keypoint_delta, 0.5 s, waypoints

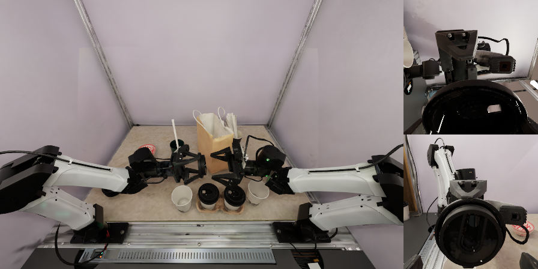R 47 392 293, -100 -9 0, 0 1 100, 94. L -13 392 291, 99 -14 0, -14 -99 1, 90. Camera 663, 0 64 77, 100 0 0

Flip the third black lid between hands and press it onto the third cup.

R476495501500500496502500505 L500500500501506500499497500
